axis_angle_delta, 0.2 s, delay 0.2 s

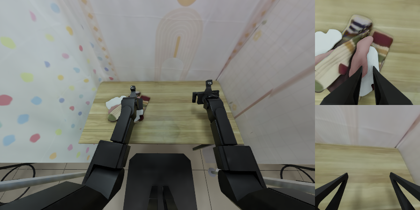R 607 -258 112, 83 -6 -56, 1 -99 12, 99. L 546 162 58, 43 2 -90, 6 -100 1, 25. Base. Camera 220 23 629, 50 0 -87, 1 -100 0

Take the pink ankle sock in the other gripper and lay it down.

left position: 0.7 0.2 -1.2; rotation: 0.25 0.95 0.17 0.8; gripper: 2.4
